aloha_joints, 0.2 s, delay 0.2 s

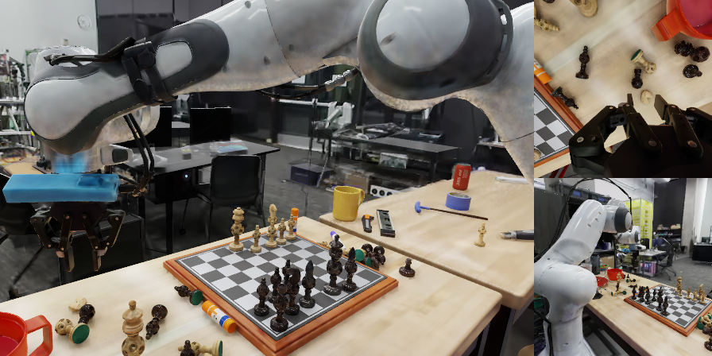R joints 17 36 12 -77 -9 114 62, 654 322 108, 1 -1 -100, 51 86 -1, 40. Camera 47 474 412, 71 -66 -24, -67 -74 6
[0.304, 0.635, 0.215, -1.345, -0.157, 1.996, 1.077, 0.45]

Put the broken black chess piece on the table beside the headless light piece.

[0.302, 0.626, 0.218, -1.349, -0.149, 1.986, 1.060, 0.45]
